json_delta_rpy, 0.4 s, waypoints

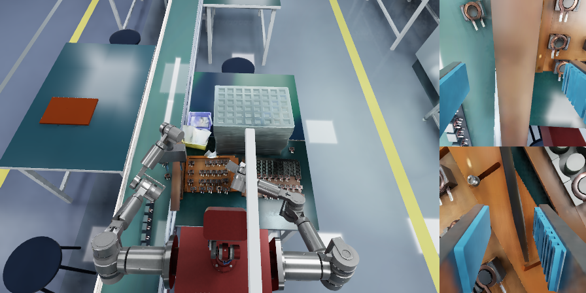R 516 -73 70, 42 3 -91, -45 -86 -23, 30. L 482 259 162, -14 -2 -99, 10 -99 0, 67. Camera -107 18 1342, 53 1 -85, 3 -100 1

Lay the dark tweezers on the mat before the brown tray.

{"right": {"position": {"x": 22.2, "y": -5.3, "z": 12.0}, "rotation": {"roll": -10.4, "pitch": -5.9, "yaw": 11.3}, "grip": 0.39}, "left": {"position": {"x": 0.0, "y": 0.0, "z": -0.1}, "rotation": {"roll": 0.0, "pitch": 0.2, "yaw": -0.4}, "grip": 0.88}}
